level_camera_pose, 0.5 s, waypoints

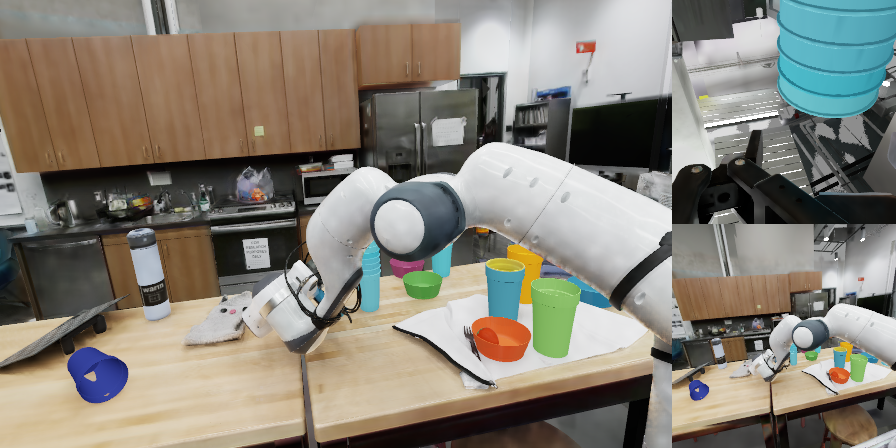R 27 275 891, 75 -38 54, -58 -1 81, 88. Camera 489, -2 24 97, 100 8 0
R507569473575462554442499581088

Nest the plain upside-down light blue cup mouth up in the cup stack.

R503566471576462553443501582088
